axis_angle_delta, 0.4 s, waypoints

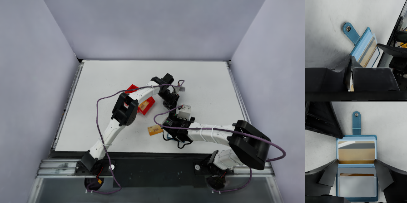R 235 -147 32, 75 -24 -62, -29 -96 1, 84. L 316 -129 17, -36 -67 -65, -58 -38 72, 0. Camera -110 8 857, 51 0 -86, 0 -100 0

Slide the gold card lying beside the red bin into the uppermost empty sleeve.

right position: -0.9 0.2 0.2; rotation: -0.31 -0.95 -0.03 14.0; gripper: 7.3
left position: 0.2 1.5 2.1; rotation: 0.96 0.13 0.25 2.5
